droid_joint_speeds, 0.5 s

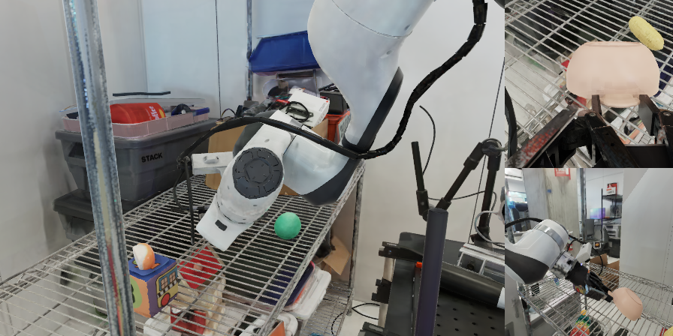R joints 43 54 -42 -109 -71 162 -41, 682 -43 94, 49 -63 -60, -78 -62 1, 42. Camera 305 617 469, 41 -85 -31, -90 -44 0

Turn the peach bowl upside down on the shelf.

[0.07, 0.17, 0.01, 0.05, 0.00, -0.02, 0.16, 0.98]
